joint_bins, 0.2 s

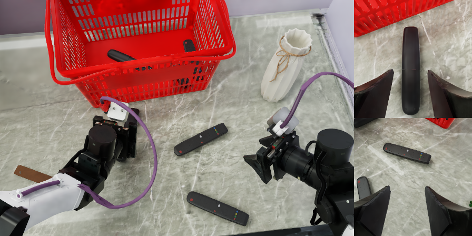R joints 9 55 34 -9 -32 -17, 278 -178 170, 64 64 -43, 71 -71 -1, 54. L joints -28 95 35 30 -13 -8, 373 143 58, 85 -19 -48, -22 -98 0, 56. Camera 14 0 870, 44 0 -90, -1 -100 0

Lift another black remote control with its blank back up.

128 128 128 128 127 127 148 128 138 124 141 128 128 153
